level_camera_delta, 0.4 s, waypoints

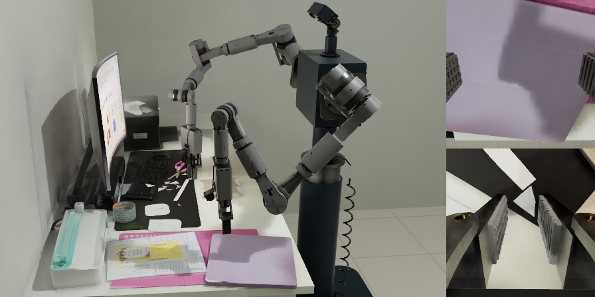R -125 829 1964, -1 100 0, -61 0 79, 24. L 5 728 1348, 4 100 1, -12 0 99, 81. Camera 851, 0 34 94, 100 0 0

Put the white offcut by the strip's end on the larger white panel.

R500504501500500500501
